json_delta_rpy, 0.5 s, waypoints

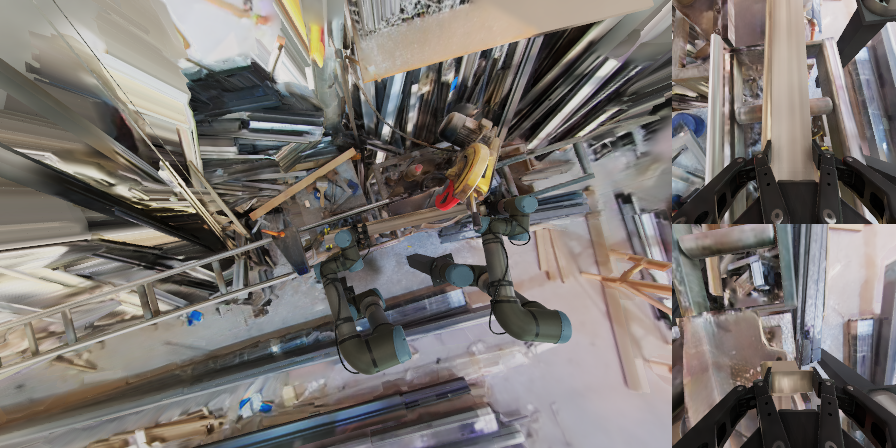R 278 -565 177, 0 -1 -100, -99 10 0, 58. L 368 108 125, -3 -34 -94, -100 9 0, 58. Camera 402 226 1525, 4 -1 -100, -31 -95 0

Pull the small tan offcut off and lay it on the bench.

{"right": {"position": {"x": -35.0, "y": 130.2, "z": 20.4}, "rotation": {"roll": -0.9, "pitch": 0.3, "yaw": 3.7}, "grip": 0.20}, "left": {"position": {"x": 33.7, "y": 64.7, "z": -0.8}, "rotation": {"roll": -0.1, "pitch": -0.2, "yaw": 4.8}, "grip": 0.21}}
